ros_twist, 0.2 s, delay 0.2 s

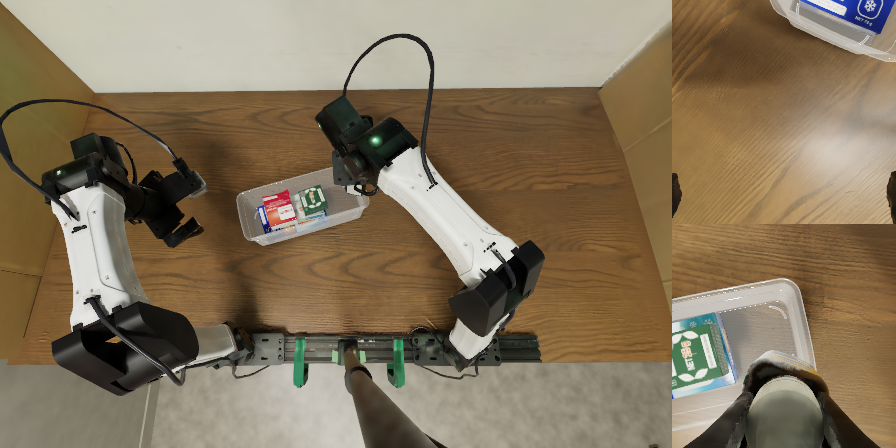R 368 -17 222, 38 3 -92, 7 -100 0, 29. L 278 349 202, 21 -16 -96, -76 -65 -5, 94. Camera 42 19 838, 32 1 -95, 0 -100 -1

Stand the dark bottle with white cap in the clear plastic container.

right_twist: {linear: {x: 0.010, y: 0.022, z: 0.003}, angular: {x: 0.00, y: 0.01, z: 0.00}}
right_gripper: {position: 0.024}
left_twist: {linear: {x: 0.000, y: 0.000, z: 0.000}, angular: {x: 0.00, y: 0.00, z: 0.00}}
left_gripper: {position: 0.094}
